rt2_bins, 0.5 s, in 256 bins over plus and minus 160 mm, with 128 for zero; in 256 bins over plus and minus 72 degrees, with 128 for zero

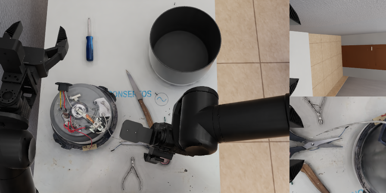R 312 -30 49, 6 26 -96, 97 -24 0, 59. L 584 233 282, 95 -12 -28, -13 -99 -3, 94. Camera 211 -11 1018, 24 0 -97, -1 -100 0

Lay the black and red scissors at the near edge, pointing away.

0 127 128 106 128 128 128 203 128 128 128 128 128 128 0
